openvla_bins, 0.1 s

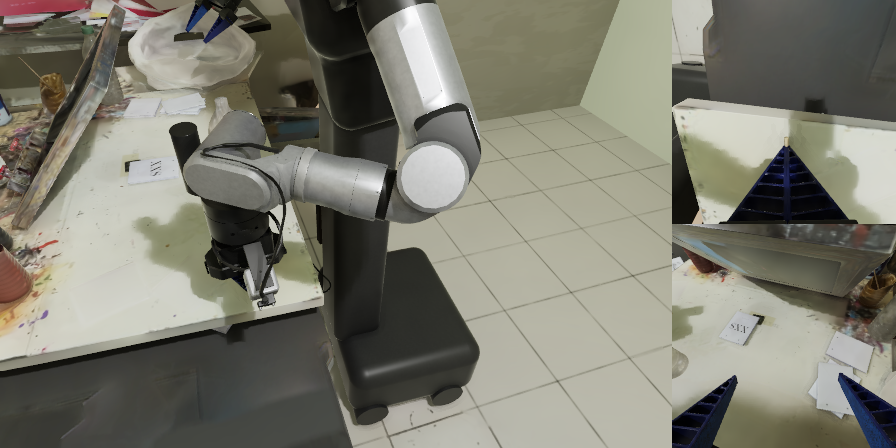R -349 -480 1138, -64 77 1, -61 -52 60, 103. L -145 113 774, 0 75 66, -92 27 -30, 2. Camera 701, 0 -75 -66

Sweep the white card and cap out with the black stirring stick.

128 128 128 128 128 128 255 128 128 127 127 129 129 0
